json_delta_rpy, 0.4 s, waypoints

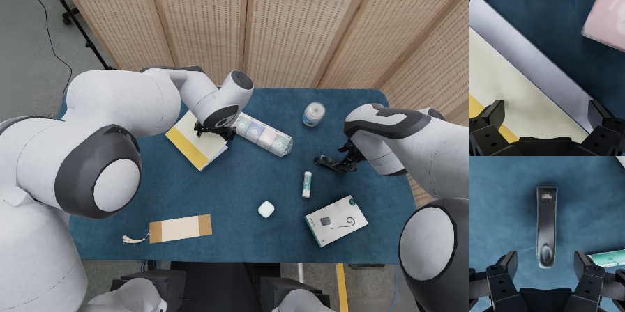R 493 -377 95, 11 24 -96, -93 36 -2, 59. L 563 82 35, -8 31 -95, -6 -95 -31, 85. Camera 156 -15 858, 38 0 -92, 7 -100 2

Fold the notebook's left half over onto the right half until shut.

{"right": {"position": {"x": 0.7, "y": -3.8, "z": -18.6}, "rotation": {"roll": -1.0, "pitch": 1.5, "yaw": 0.9}}, "left": {"position": {"x": 17.1, "y": -11.8, "z": 24.2}, "rotation": {"roll": 2.9, "pitch": -1.6, "yaw": -0.7}}}
